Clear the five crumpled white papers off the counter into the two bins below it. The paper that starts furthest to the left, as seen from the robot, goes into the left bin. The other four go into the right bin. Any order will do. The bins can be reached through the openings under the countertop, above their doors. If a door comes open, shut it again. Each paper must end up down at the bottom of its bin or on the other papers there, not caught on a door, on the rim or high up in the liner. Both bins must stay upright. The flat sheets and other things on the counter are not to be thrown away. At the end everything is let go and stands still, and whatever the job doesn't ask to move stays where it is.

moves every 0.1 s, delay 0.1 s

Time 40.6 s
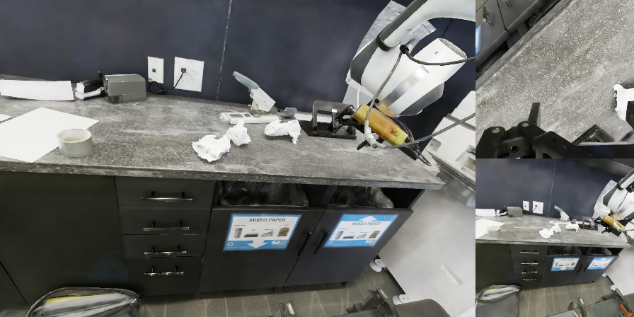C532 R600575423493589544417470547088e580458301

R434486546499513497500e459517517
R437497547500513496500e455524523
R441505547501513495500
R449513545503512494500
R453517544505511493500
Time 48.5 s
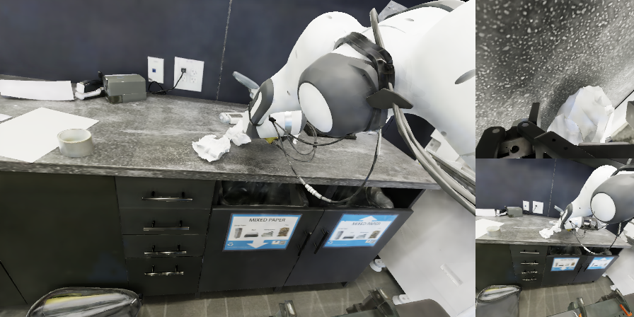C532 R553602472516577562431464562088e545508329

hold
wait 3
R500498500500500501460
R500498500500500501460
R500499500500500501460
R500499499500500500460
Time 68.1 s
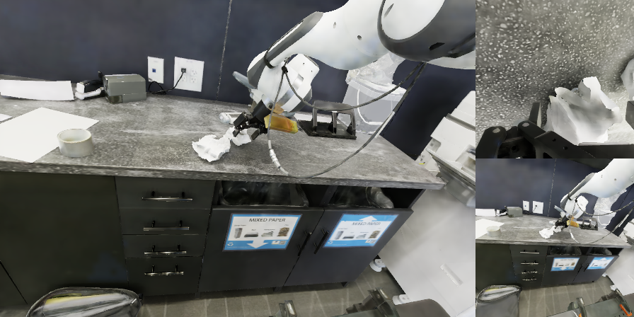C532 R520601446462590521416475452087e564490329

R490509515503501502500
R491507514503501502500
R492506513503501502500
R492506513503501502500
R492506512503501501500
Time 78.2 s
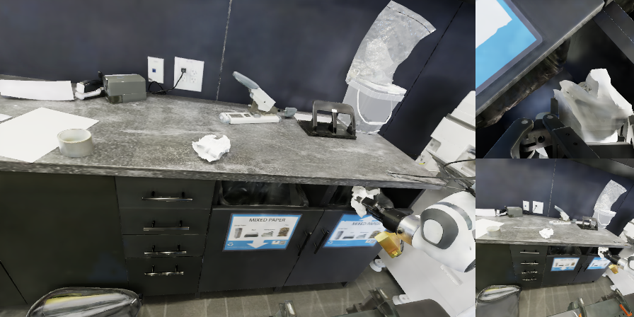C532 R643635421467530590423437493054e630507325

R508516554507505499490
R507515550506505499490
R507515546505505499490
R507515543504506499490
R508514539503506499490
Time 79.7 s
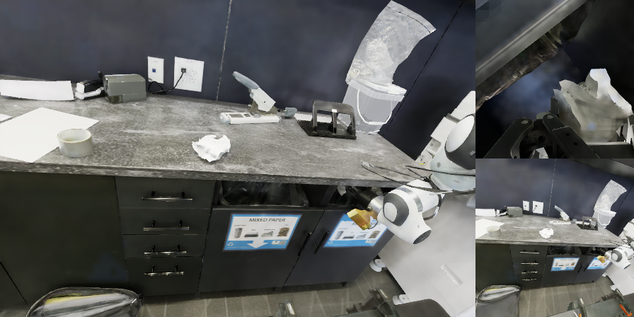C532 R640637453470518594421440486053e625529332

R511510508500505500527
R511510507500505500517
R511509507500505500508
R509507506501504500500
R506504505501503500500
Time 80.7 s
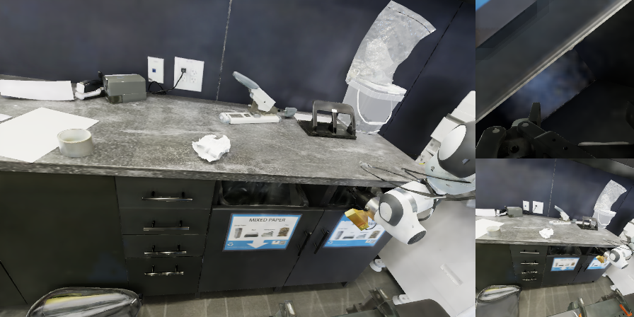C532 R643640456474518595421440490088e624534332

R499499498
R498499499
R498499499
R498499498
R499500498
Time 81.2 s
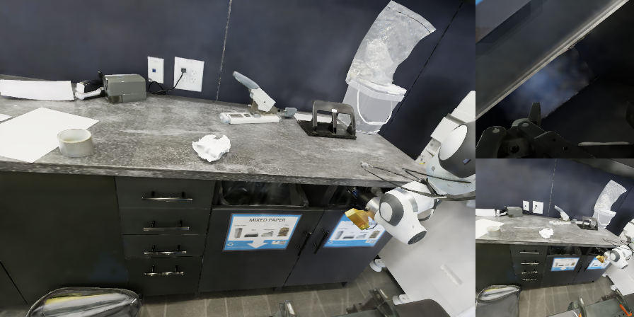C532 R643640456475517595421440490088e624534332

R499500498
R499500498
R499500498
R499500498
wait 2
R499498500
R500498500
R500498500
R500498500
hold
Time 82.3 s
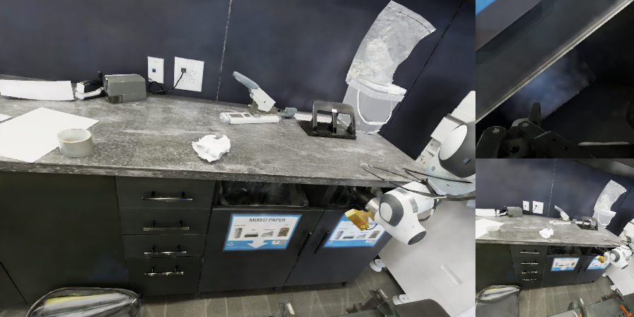C532 R643640455475518595421440490088e624534332

hold
hold
hold
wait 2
R500500491502497495500
R500500482503495490500
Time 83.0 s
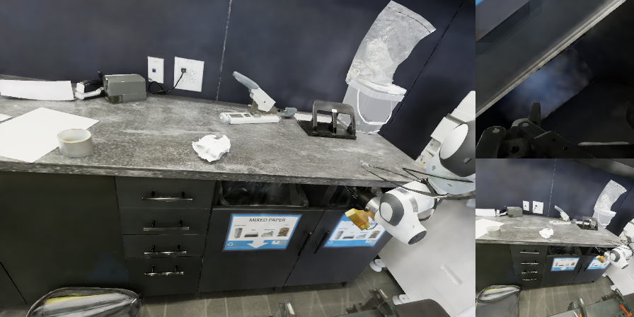C532 R643640455475518595420440490088e625533331

R500498470504492485500
R501496461505490483500
R500491449505488482500
R498488440505486481500
R494481429504484482500
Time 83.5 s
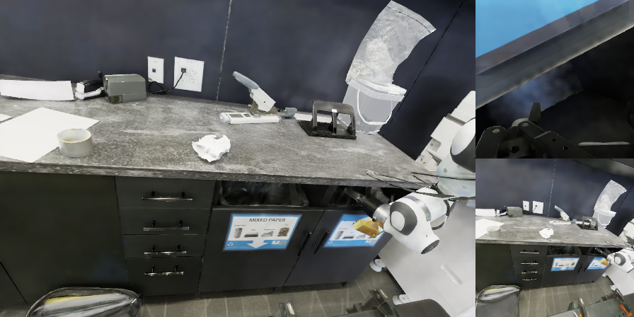C532 R644640444469519593412458479088e627527330

R491476423503483482500
R484465421501481483500
R478455421500480484500
R467442432500477484500
R459432441500476484500
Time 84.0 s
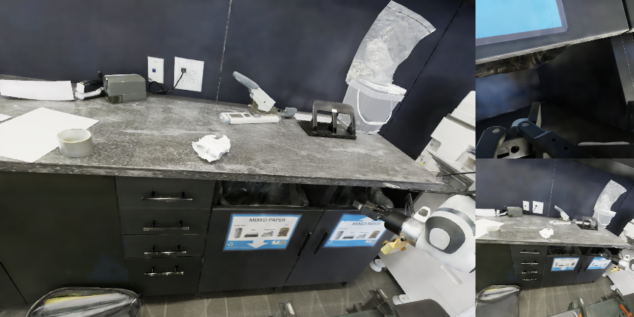C532 R641633417453526584412478458088e629509326

R449426458500474484500
R441424471501473483500e451421482
R434427486501472483500e447430482
R430432497502471483500
R428443508502471482500
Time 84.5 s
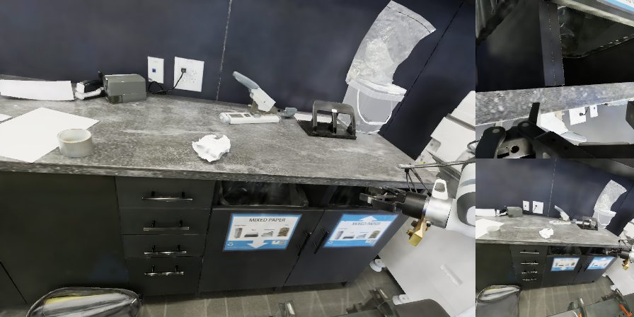C532 R623608404433536565429494430088e618483319

R428453517502471482500
R428465525502472483500
R428473531502472484500
R428481538502473485500
R429487543502473485500
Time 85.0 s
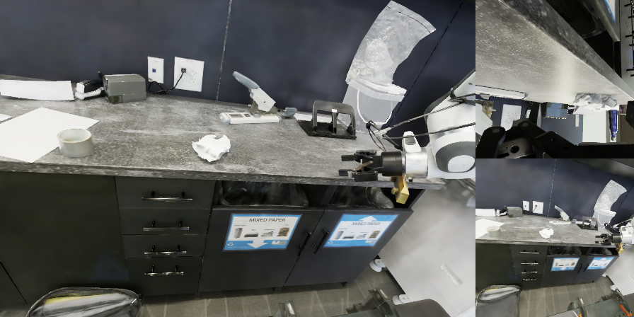C532 R594591409422549539461509409088e602470315

R428491546503473485500
R427495547503473485500
R427499545504474485500
R428502543504475486500
R431504539504477487500
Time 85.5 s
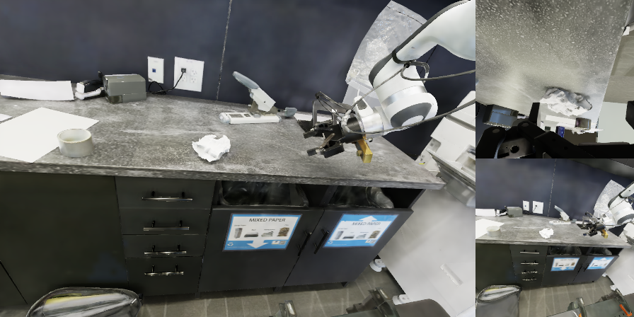C532 R565584420422561513498518402088e591471319

R435505536504478487500
R441505533505480488500
R444505531505482489500
R449505528505484490500
R452505526504486491500
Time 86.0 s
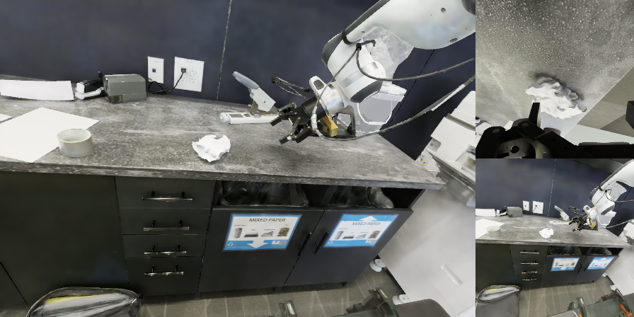C532 R541582426430572496528522407088e581477324

R456505524504487492500e484530519
R458505522503488493500e485530518
R461505521503489494500
R464505520503490494500
R466505518503491494500
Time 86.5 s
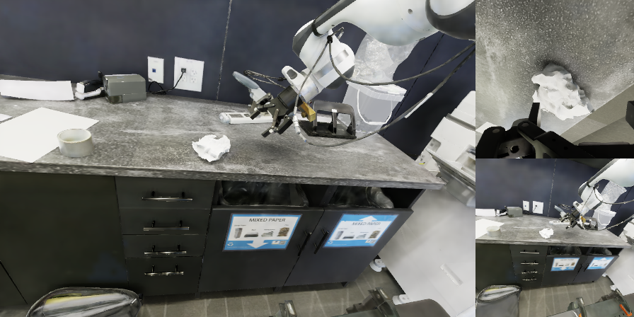C532 R527582430438578490545524414088e575482327

R466504517503491495500
R475504515501494496500
R483504513500497498500
R491505511
R495505510
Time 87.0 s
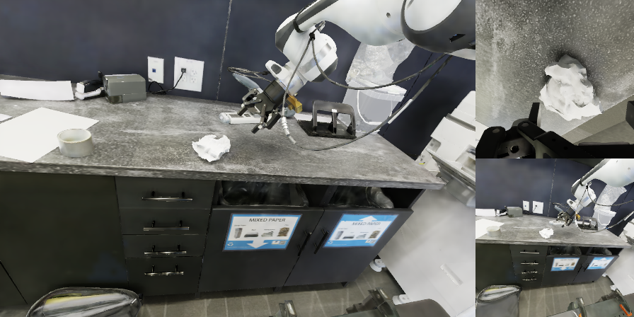C532 R517582432444582487555525420088e570486329

R496505509
R496504509
R496502509
R496498510
R497494509
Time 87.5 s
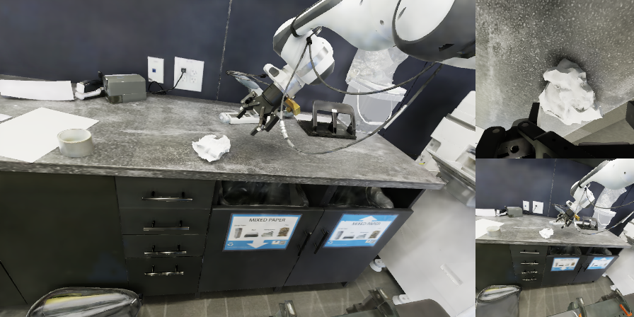C532 R517585433444582485555523420088e570489330

R498493506
R499494503
R500497500
hold
R501501498
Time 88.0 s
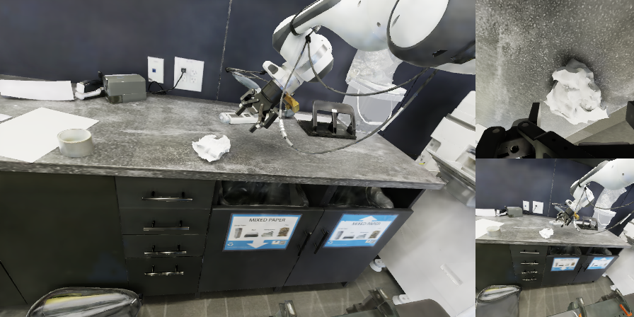C532 R516583435444582486555524420088e570491331

R501501498
R501501498
R501501498
R500501498
R500500498
R500500498
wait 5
R494509495
R489519490501499500500
R483526490
R479530492
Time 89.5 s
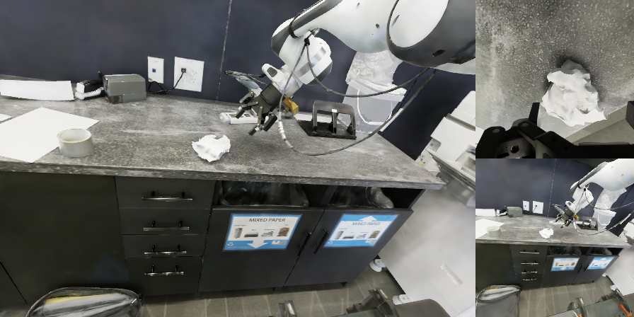C532 R516585433444582485555523420088e570491331

R477531496
R477532499
R478530501
R480528502
R482524504
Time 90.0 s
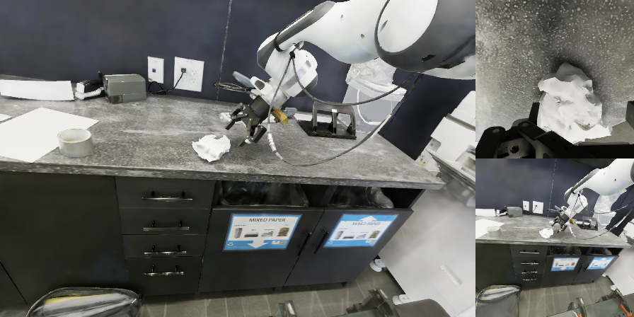C532 R509596429446583484556522420088e566493332

R483520505502501502500
R485516506502501502500
R486514507502501502500
R487510508502501503500
R489509509502501503500
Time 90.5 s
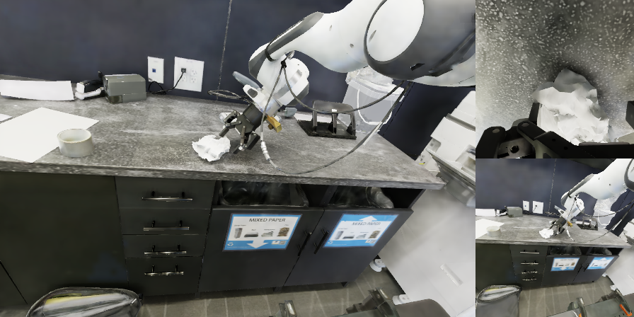C532 R505602427446583484557521420088e564496332

R490508509503501503500
R491506510503501502500
R492504511503501502500
R492503510503501502500
R492503510502501502500
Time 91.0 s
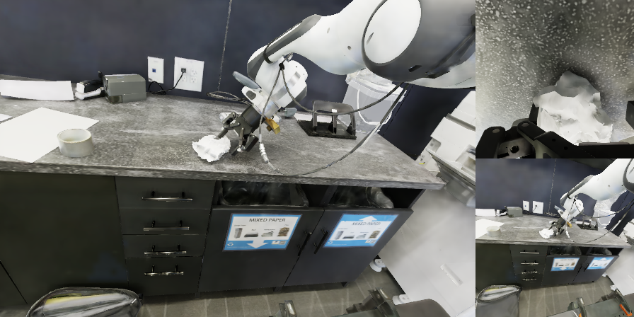C532 R504604427446583484557521420088e564497333

R493503510502501502500
R494503509502501502500
R496503507
R498502504
R499501502
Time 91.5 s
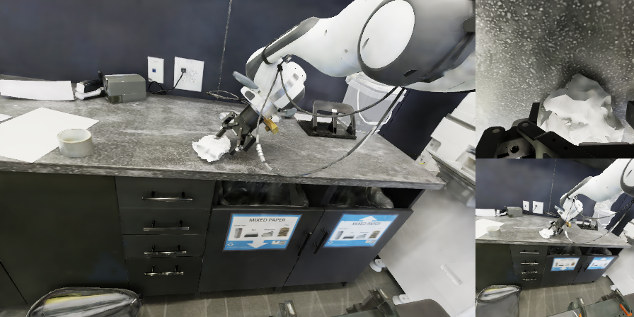C532 R503604429445582486555523420088e563498333

hold
hold
hold
hold
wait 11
R501499499500500500460
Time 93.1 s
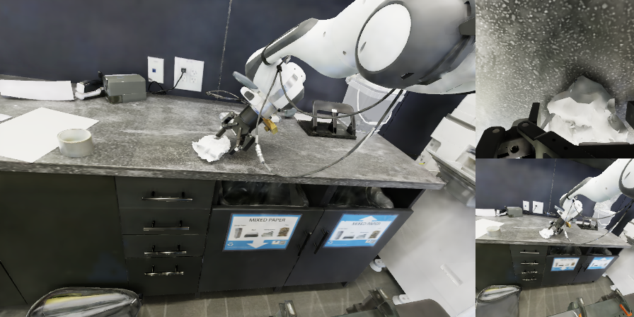C532 R502605430444582486555524420088e563499333

R501499499500500500460
R500499498500500500460
R500499498500500500460
R500499498500500500460
R500500498500500500460
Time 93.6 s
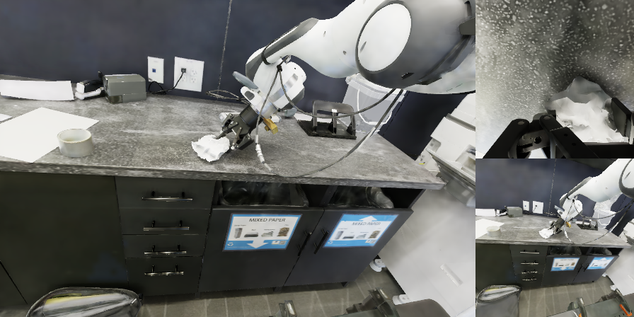C532 R502605430444582486555524420058e563499333

R500500498500500500460
R500500498500500500460
hold
hold
hold
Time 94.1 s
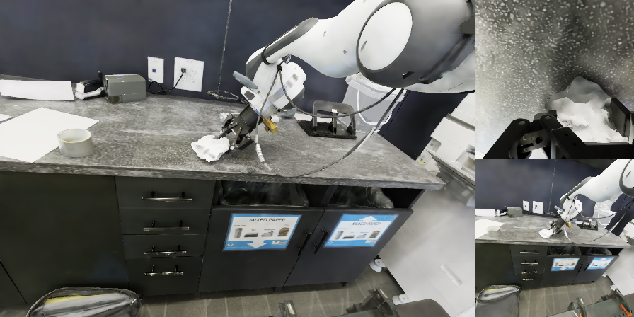C532 R502604429444582486555524420057e563499333

hold
R501494501
R501488501
R501480501
R501474501
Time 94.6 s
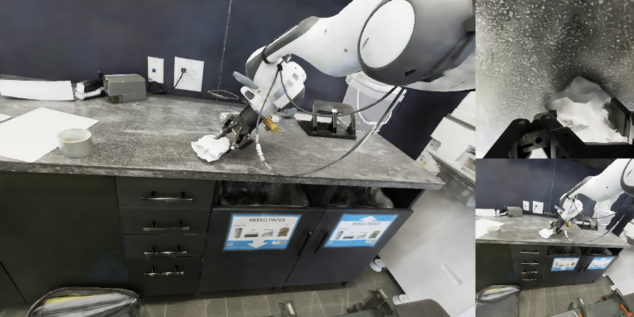C532 R502603429444582486555524420057e563497333

R501472501
R501473499
R502482497
R502490496497500499490
R502496496497500499490
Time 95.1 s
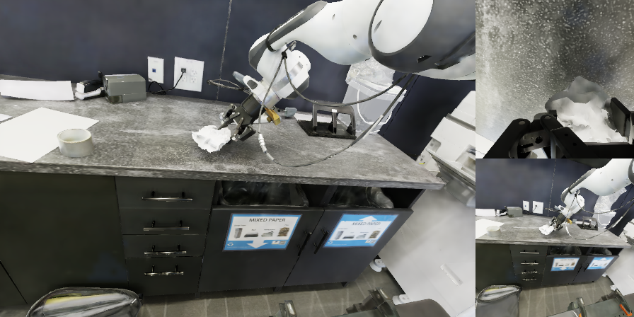C532 R502595430443582488555527421057e564493331

R502498497497500499490
R502498498497500499490
R501498498497500499490
R501497500
R501498501
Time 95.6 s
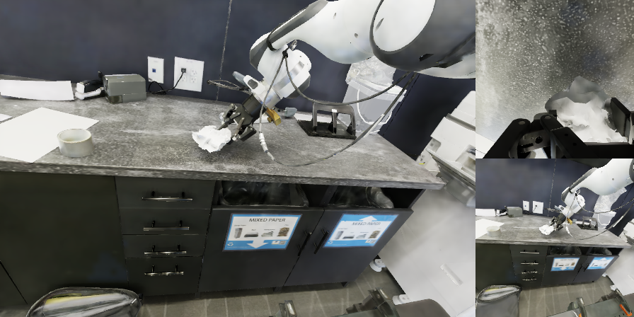C532 R502595429444581487555526421057e564493331

R501498503
R500499503
R500500503
R500502502
R500503502
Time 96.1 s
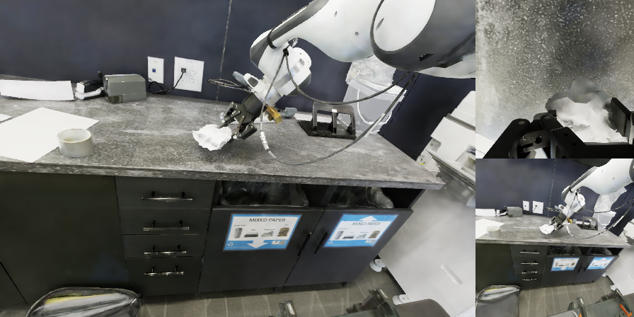C532 R503594429444582486555524420058e564493331

R500503501
R500503501
R500503501
R499503501
R499502502
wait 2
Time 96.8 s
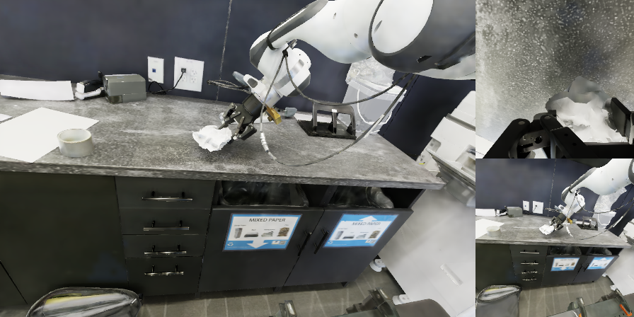C532 R503595429444582486556524420058e564493331

hold
hold
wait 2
R510497493498505500490
R519494486495510499490
R528492479493516499490
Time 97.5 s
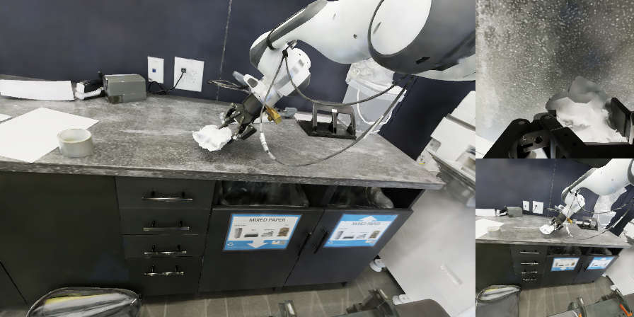C532 R503595430444582486555523419058e564493331

R534487473492519499490
R538484466492523500490
R540482461491525500490
R546482453490528500490
R550483447489530500490
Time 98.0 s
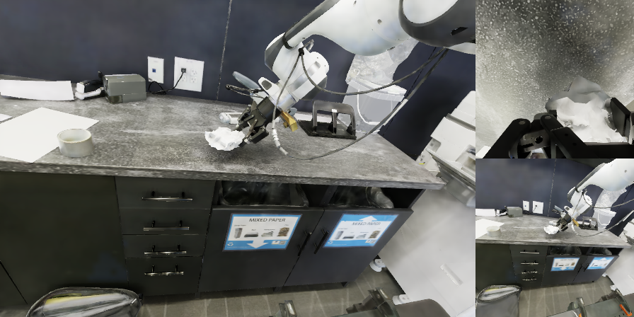C532 R515593424443581490535513407057e568483326

R557486438488532501490
R561488430489533503490
R563494421491531504490
R563498416494528505490
R561505412497524506490
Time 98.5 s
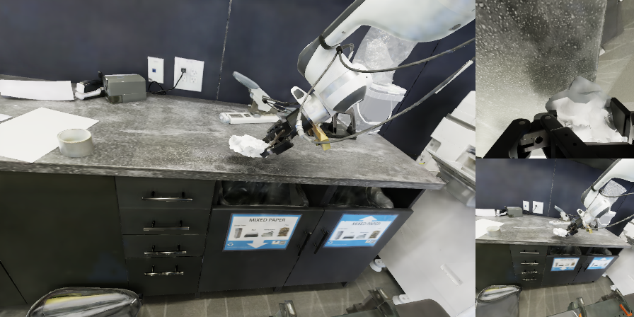C532 R532591410439579499502500400057e574469315

R558510412500521507490
R557520416502519507490
R555528420503519507490
R553541433502521505490
R551552444500522503490
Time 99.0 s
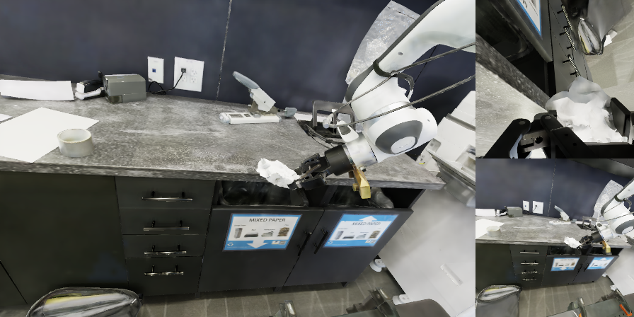C532 R555600383432572516473495404057e583459304

R546563464498525502490
R542574481496527501490
R535580504495529501490
R529582522494530501490
R519571543497529503490
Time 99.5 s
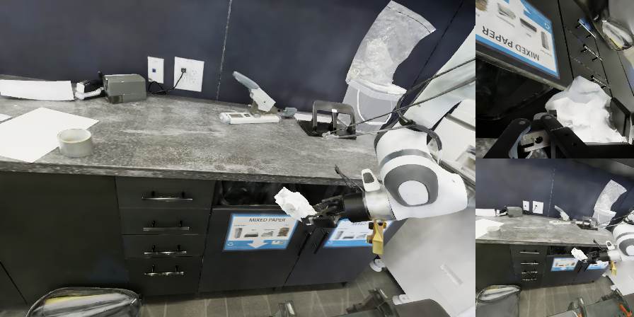C532 R570619374437570534445491417057e587465312

R511560557500527505490
R503543563504523506490
R499531563506520507490e488544530
R497520558507517506490e484537523
R496515553507516506490
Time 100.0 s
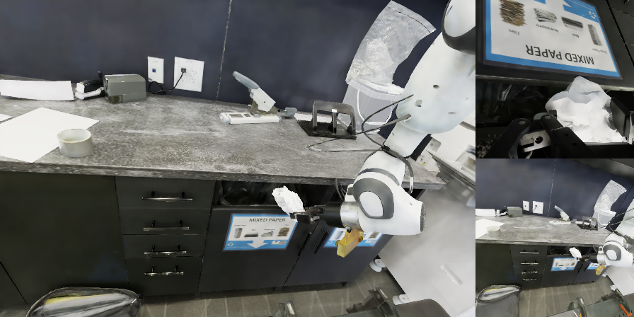C532 R573637394446564555422486439057e587484329

R494512546506513505490
R494511542505512505490
R495510537505511505490e477525510
R494510533504510505490e474525509
R494511528503509504490
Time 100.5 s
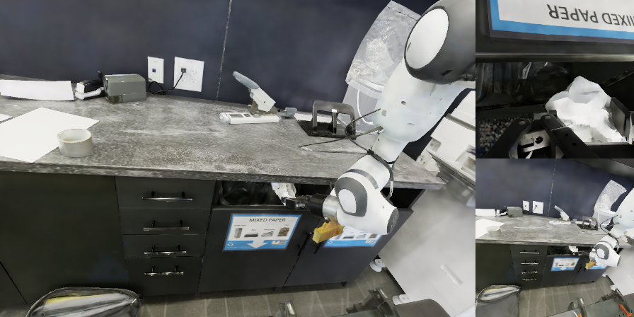C532 R570639416451551571414484452057e582495335

R494511525503507503490
R496510523503507503490
R500510521503507502490e482520505
R501510518502507502490e482518504
R500510516501506502490
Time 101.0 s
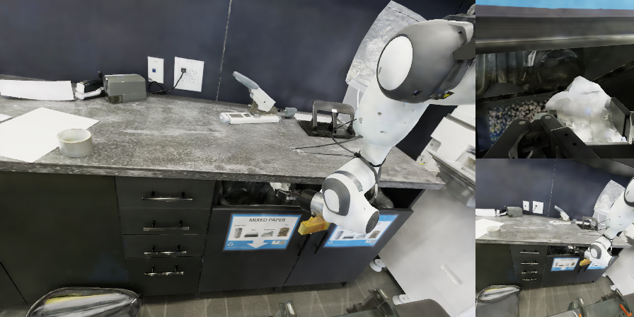C532 R567641427454544577412481457057e577502337

R498510514501505502490
R499509514501505502490
R501509513501506501490
R501509512501506501490
R501508507500505501531
